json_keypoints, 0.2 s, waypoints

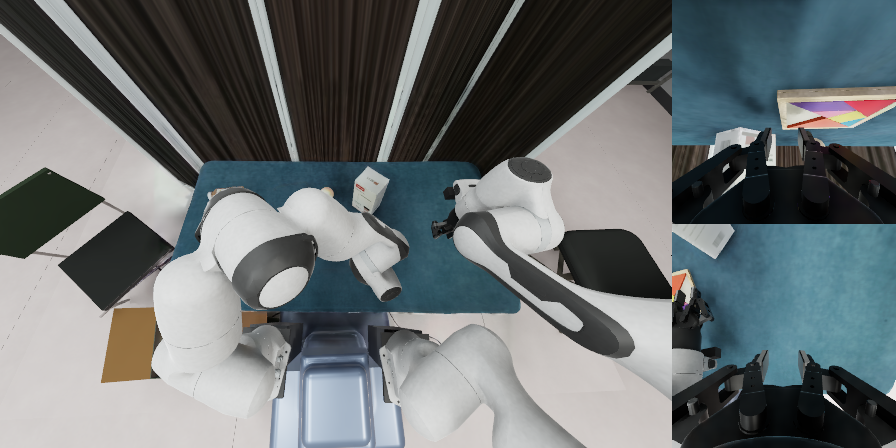R 358 -336 244, 0 0 -100, 6 -100 0, 36. L 426 -84 38, 78 23 -58, -27 96 1, 32. Camera 104 2 879, 40 1 -92, 3 -100 0
{"right": {"points": [357.8, -336.1, 364.3, 356.1, -308.0, 244.3, 359.6, -364.2, 244.3]}, "left": {"points": [332.4, -112.0, 107.3, 419.2, -59.4, 38.2, 433.4, -109.6, 37.6]}}

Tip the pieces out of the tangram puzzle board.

{"right": {"points": [357.8, -335.8, 364.3, 356.0, -307.9, 244.2, 359.6, -364.2, 244.3]}, "left": {"points": [331.2, -115.4, 95.7, 418.1, -62.7, 26.8, 432.9, -112.6, 26.9]}}
